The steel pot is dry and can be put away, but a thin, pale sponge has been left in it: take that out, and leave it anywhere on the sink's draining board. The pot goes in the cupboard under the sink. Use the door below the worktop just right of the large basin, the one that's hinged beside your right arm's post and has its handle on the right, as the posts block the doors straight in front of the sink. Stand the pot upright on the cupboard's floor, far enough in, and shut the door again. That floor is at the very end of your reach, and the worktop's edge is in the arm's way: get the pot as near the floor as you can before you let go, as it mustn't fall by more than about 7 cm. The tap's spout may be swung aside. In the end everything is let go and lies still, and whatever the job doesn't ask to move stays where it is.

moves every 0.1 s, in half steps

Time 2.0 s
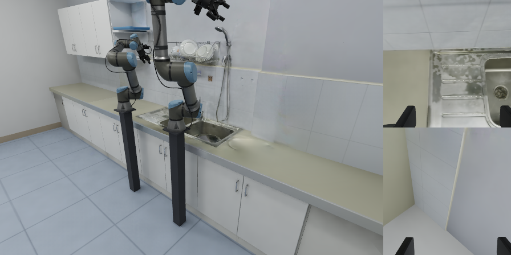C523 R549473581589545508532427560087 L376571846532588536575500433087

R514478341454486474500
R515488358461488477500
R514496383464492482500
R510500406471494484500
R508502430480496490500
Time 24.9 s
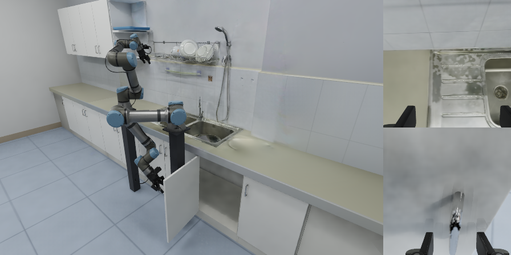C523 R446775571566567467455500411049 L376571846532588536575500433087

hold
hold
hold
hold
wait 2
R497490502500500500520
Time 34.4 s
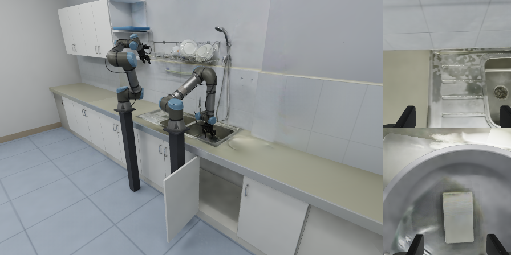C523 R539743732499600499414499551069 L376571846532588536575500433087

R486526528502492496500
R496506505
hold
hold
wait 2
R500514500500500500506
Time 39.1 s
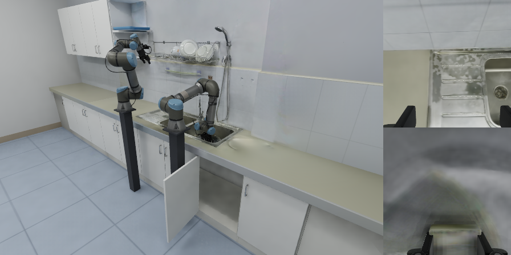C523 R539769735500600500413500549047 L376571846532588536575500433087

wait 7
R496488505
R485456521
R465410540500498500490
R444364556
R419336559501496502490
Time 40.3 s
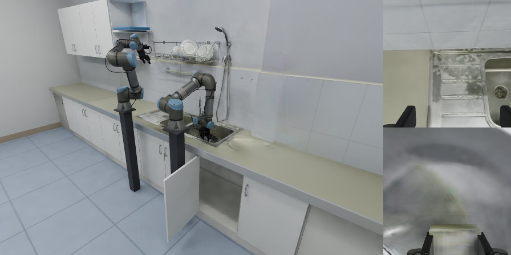C523 R533756740500600500412500548047 L376571846532588536575500433087

R396318551503496500490
R374316538503494500490
R365324520503496500490
R366342504501496502490
R380370489
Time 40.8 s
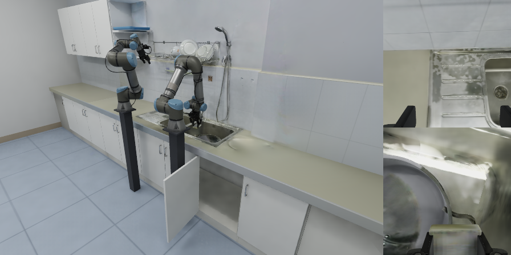C523 R504714747499600501410498544047 L376571846532588536575500433087

R404402484501496502490
R438442486
R472474493
R492494499
hold
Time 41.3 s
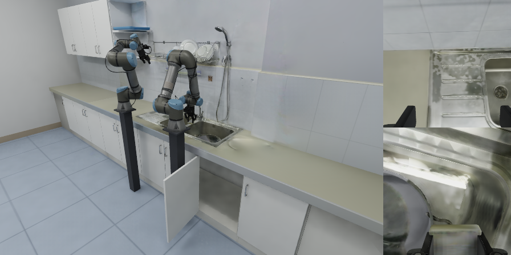C523 R493704745498600502410498543047 L376571846532588536575500433087

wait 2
R499500506
R498502524500496500490
R497506554500490500490
R491510586499484498490
R483512612499480498490
R470514634499476498490
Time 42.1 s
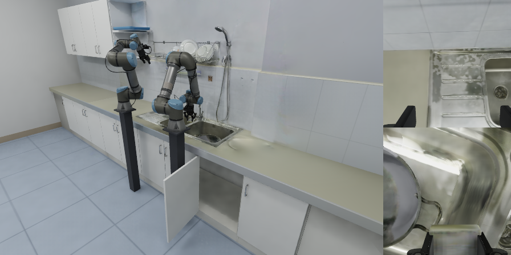C523 R491705761499600501406498534047 L376571846532588536575500433087

R457516651500472500490
R437516668500470500490
R416514673500468500490
R392514677499466498490
R371514672499464498490
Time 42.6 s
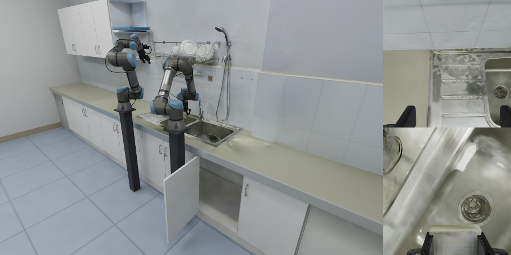C523 R474708799499600501401499510047 L376571846532588536575500433087

R350512665499464498490
R333510650500464500490
R321508632499464498490
R313508610499464498490
R313506590499466498490
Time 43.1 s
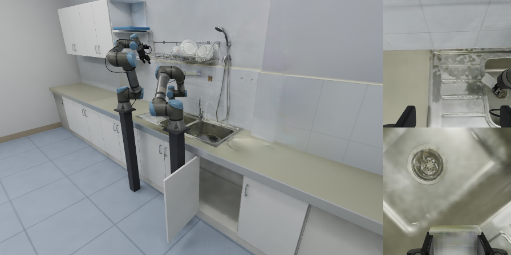C523 R436710830500600500402500482047 L376571846532588536575500433087

R319504568500470500490
R334502550500474500490
R352502535500478500490
R377502521499480498490
R407502512499486498490
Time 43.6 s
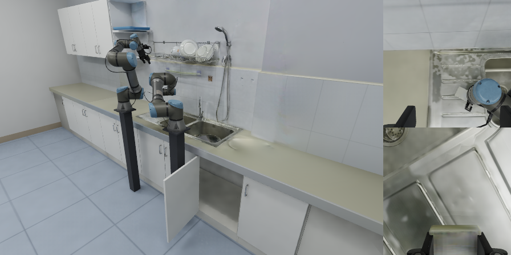C523 R402710840500600500407500464047 L376571846532588536575500433087

R444502504500490500490
R474502502
R493502500
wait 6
R500510500
R500518500
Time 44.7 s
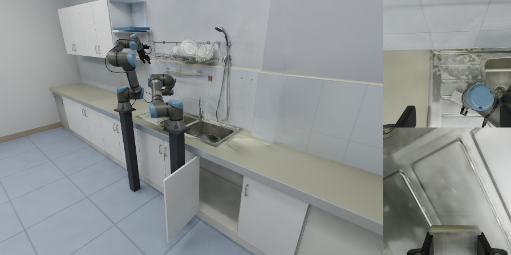C523 R397711840500600500408500462047 L376571846532588536575500433087

R500522500
R500520500
R500518500
R500516500
R500514500
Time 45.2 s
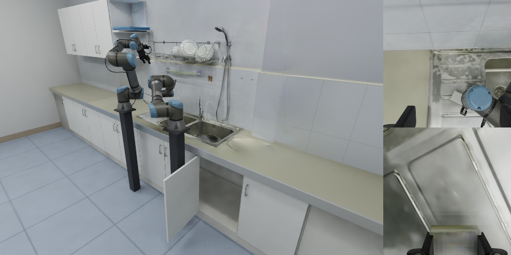C523 R397715840500600500408500462047 L376571846532588536575500433087

R500514500
R500512500
R500510500
R500508500
R500508500
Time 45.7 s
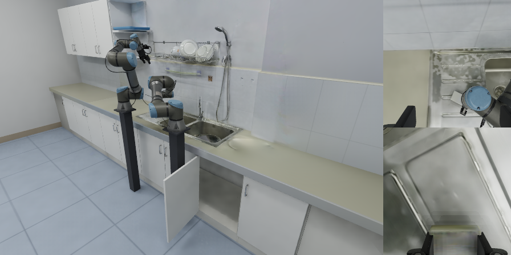C523 R397717840500600500408500462047 L376571846532588536575500433087

R500508500
R500508500
R500506500
R500506500
R500506500
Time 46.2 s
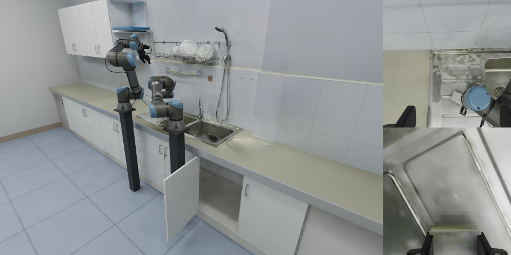C523 R397719840500600500408500462047 L376571846532588536575500433087

R500506500
R500506500
R500506500
R500506500
R500504500
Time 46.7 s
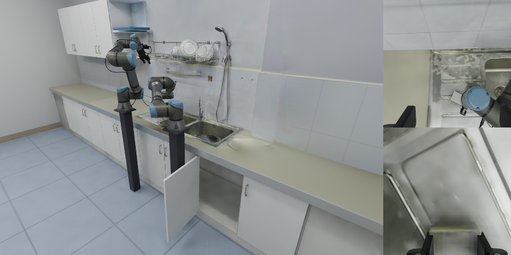C523 R397720840500600500408500462047 L376571846532588536575500433087

R500504500
R500506500
R500506500
R500504500499500498522
R502502499499500498522
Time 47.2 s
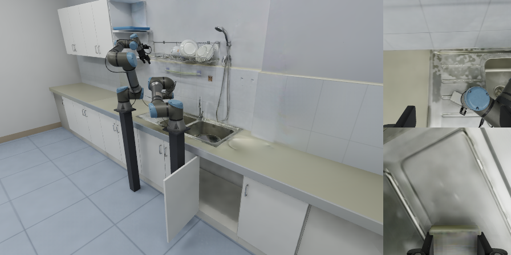C523 R397721841500600500408500462050 L376571846532588536575500433087

R500502497499500498522
R500502497500500500518
R502500499500500500505
hold
hold
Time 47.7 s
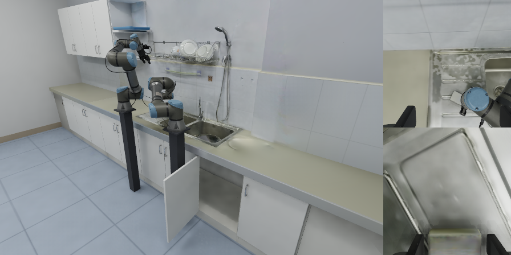C523 R397721840500600500408500461069 L376571846532588536575500433087

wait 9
R502496499500502500500
R508482491498506501500
R519462481498512501500
R530440466498518504500
R538422454498522504500
R547408438498526504500
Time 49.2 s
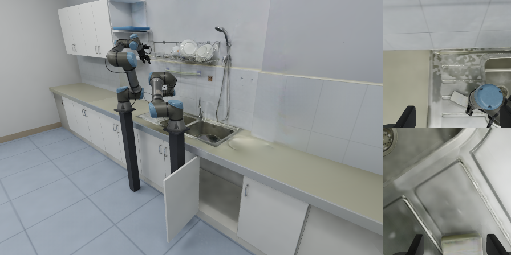C523 R403710833498600498404498472069 L376571846532588536575500433087

R553398424497530502500
R556392404495534504500
R557392386494538505500
R557396369496540505500
R557402354496540505500
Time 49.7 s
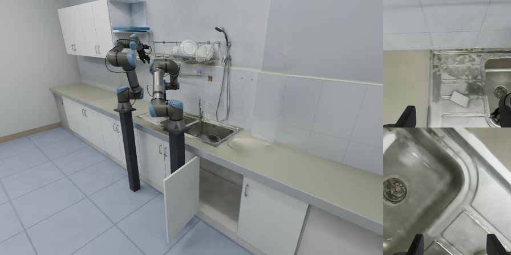C523 R415687809494600495400494500069 L376571846532588536575500433087

R553410342495540504500
R547420334494538505500
R540436329494538505500
R534450331495536504500
R528462338495534504500
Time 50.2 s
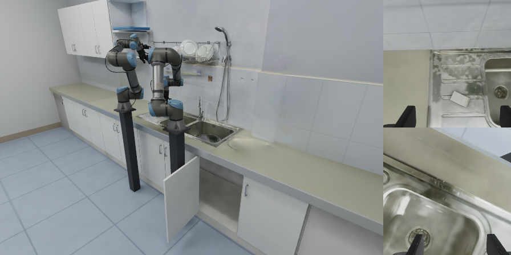C523 R425671771490599492405492529069 L376571846532588536575500433087

R521474350495532504500
R517484368495528504500
R511492393496522501500
R507496418497516500500
R503498450498510501500
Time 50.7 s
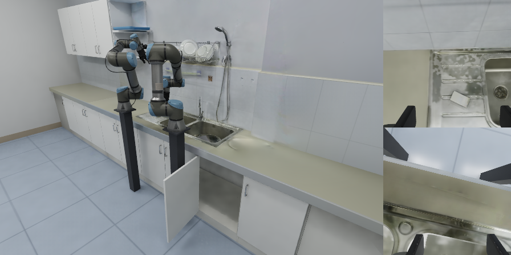C523 R428668745487599491412492546069 L376571846532588536575500433087

R502500479
hold
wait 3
R508504504
R535516514499508498500
R575536527497518500500
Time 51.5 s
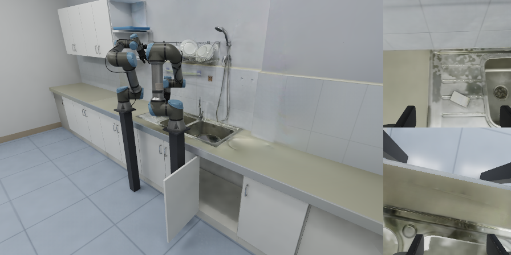C523 R432670745486599491414492550069 L376571846532588536575500433087

R618556535494530499500
R653572536494536502500
R685588525493542500500
R709600510491548502500
R724610484490554503500
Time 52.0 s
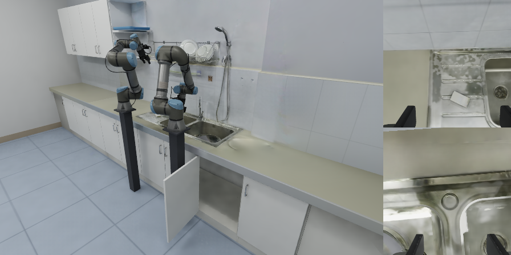C523 R469688750483598491433495574069 L376571846532588536575500433087

R730614458491556504500
R726616433492556506500
R709616406492556506500
R689612386493556508500
R664606375495552506500
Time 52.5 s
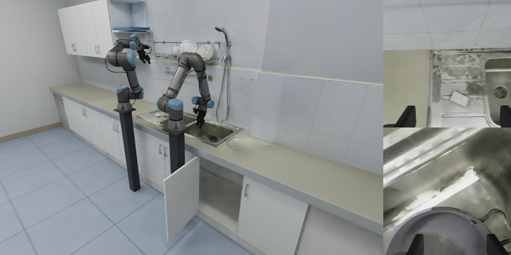C523 R517713733475597495472498596069 L376571846532588536575500433087

R632596373496548508500
R604584381496542508500
R576570397496534505500
R552552419498524504500
R529532449498516501500
